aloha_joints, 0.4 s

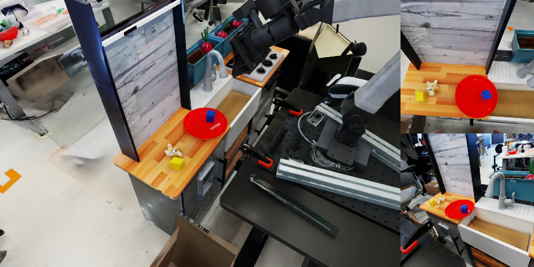R joints 13 75 60 -28 6 7, 346 66 450, 74 5 -67, 7 -100 0, 67. Camera 90 680 880, 37 -57 -74, -84 -54 0
[0.228, 1.304, 1.052, -0.492, 0.113, 0.114, 0.90]

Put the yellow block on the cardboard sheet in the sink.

[0.351, 1.459, 0.935, -0.278, 0.209, 0.213, 0.82]
